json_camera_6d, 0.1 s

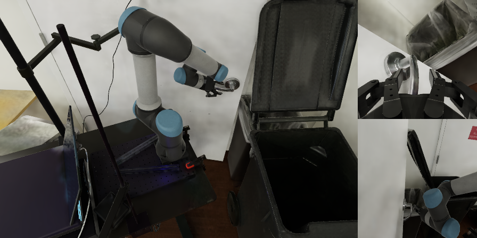R 234 -174 1305, 81 15 57, -18 98 0, 45. Camera 1014, 0 -66 -75
{"arm": {"position": [0.234, -0.174, 1.305], "rotation": [0.564, 0.104, -0.819, -0.181, 0.984, 0.001], "gripper": 0.045}}

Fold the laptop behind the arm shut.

{"arm": {"position": [0.230, -0.175, 1.304], "rotation": [0.570, 0.090, -0.817, -0.171, 0.985, -0.011], "gripper": 0.045}}
